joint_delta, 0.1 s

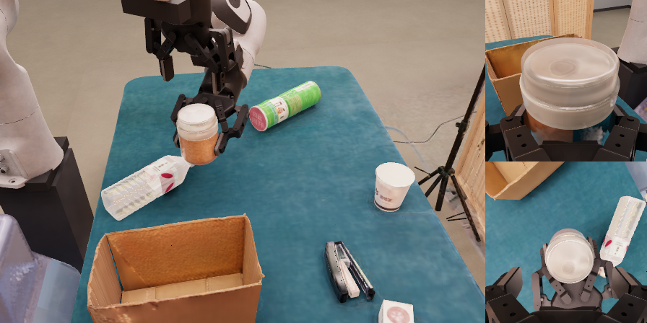R joints 5 -7 31 -124 4 118 110, 407 64 315, 1 0 -100, -87 50 0, 85. L joints 4 16 0 -132 -58 96 106, 407 69 188, -32 -87 -37, -94 35 -1, 66. Camera 466 -561 660, 2 77 -63, 100 -4 -1

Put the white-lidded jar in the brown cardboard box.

L495478495491490499479460
